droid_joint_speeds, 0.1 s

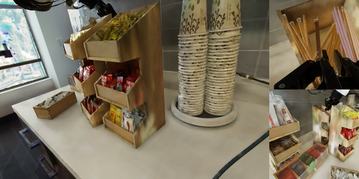R joints 5 -6 -2 -116 -31 146 -135, 675 -14 358, 63 -25 -74, -37 -93 0, 18. Camera 205 -518 329, 66 64 -38, 66 -75 -12

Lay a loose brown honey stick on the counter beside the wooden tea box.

[0.00, 0.00, 0.00, 0.02, 0.01, -0.02, -0.03, 0.80]
